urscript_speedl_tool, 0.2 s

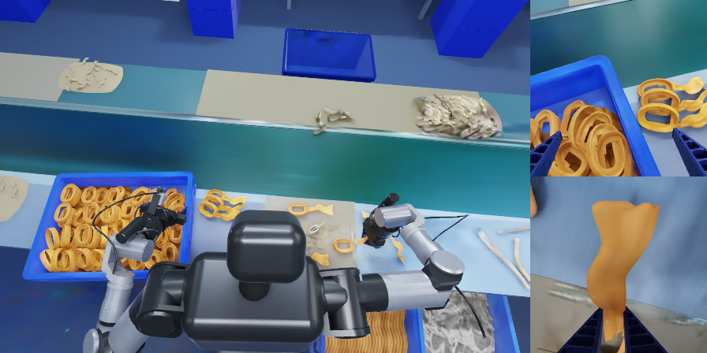R 443 1221 344, 0 100 0, 22 0 -97, 20. L -332 1057 435, 21 58 78, 95 5 -30, 103. Camera 1275, 2 88 47, 100 -2 0

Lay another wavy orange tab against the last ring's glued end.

speedl(in_tool([0.013, 0.047, 0.061, 0.01, 0.01, 0.74]), a=5) # right
rq_move(245) # right
speedl(in_tool([0.000, 0.000, 0.000, 0.00, 0.00, 0.00]), a=5) # left
rq_move(0) # left
